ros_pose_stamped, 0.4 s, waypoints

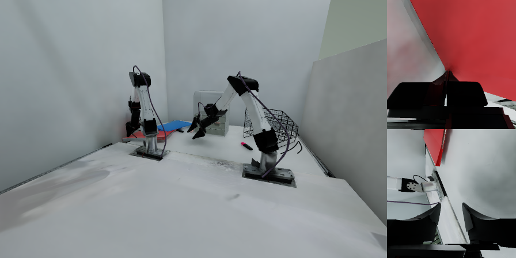R 194 135 71, -25 82 -52, 43 -39 -81, 56. L 151 613 19, -3 29 -96, -6 -96 -29, 0. Camera -700 -224 399, 89 34 -29, 36 -93 0
right_pose: {position: {x: 0.1938, y: 0.1351, z: 0.0714}, orientation: {x: -0.834, y: -0.256, z: -0.002, w: 0.489}}
right_gripper: {position: 0.0560}
left_pose: {position: {x: 0.1511, y: 0.6134, z: 0.0192}, orientation: {x: -0.989, y: 0.025, z: 0.020, w: 0.148}}
left_gripper: {position: 0.0000}

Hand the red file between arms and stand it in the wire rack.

right_pose: {position: {x: 0.2000, y: 0.2008, z: 0.0788}, orientation: {x: -0.820, y: -0.155, z: 0.019, w: 0.551}}
right_gripper: {position: 0.0565}
left_pose: {position: {x: 0.1508, y: 0.6133, z: 0.0190}, orientation: {x: -0.988, y: 0.025, z: 0.021, w: 0.148}}
